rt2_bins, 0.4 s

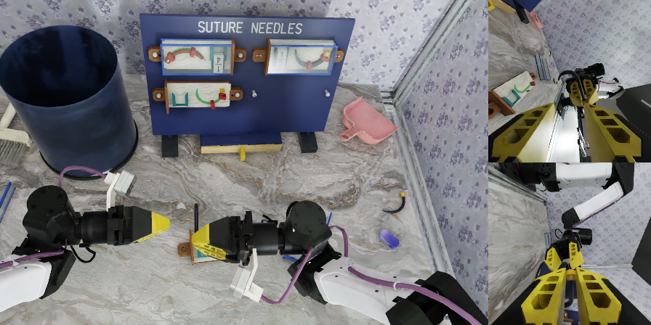R 224 1 200, -3 100 -1, 1 1 100, 11. L 260 66 181, 7 -100 -4, -29 -6 96, 38. Camera -1 2 841, 51 -11 -85, -4 -99 11

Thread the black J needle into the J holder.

0 128 128 128 128 127 128 255 131 127 94 159 43 114 130
